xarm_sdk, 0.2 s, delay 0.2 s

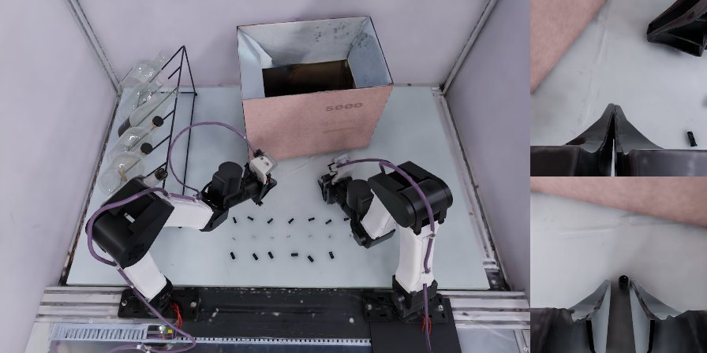R 362 -129 18, 87 43 -25, 45 -89 -1, 19. L 318 19 77, 60 -73 -33, -77 -64 1, 0. Camera -183 9 954, 51 3 -86, 2 -100 -3
right.set_servo_cartesian([361.7, -129.0, 17.7, -178.4, -75.8, 25.0])
right.set_gripper_position(191)
left.set_servo_cartesian([318.4, 18.9, 76.7, 178.7, -70.7, -49.3])
left.set_gripper_position(0)

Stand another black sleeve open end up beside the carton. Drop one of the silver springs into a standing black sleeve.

right.set_servo_cartesian([352.5, -134.4, 52.6, -177.5, -75.5, 23.4])
right.set_gripper_position(195)
left.set_servo_cartesian([283.5, 27.1, 73.5, 178.7, -54.8, -66.7])
